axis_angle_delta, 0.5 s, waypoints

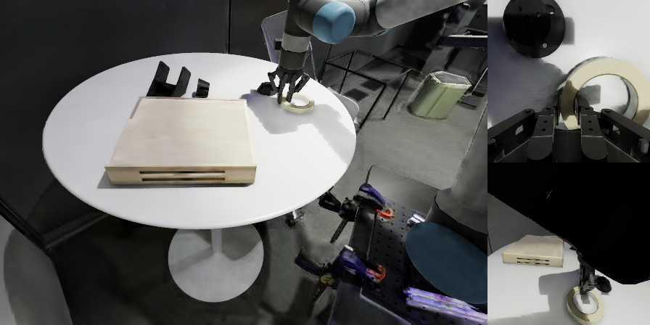R 530 -258 24, 0 0 -100, -83 -56 0, 19. Camera 322 431 388, 32 -65 -69, -87 -49 7

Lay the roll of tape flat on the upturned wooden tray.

position: 3.1 8.4 7.5; rotation: -0.03 -0.97 0.23 0.1; gripper: 0.0
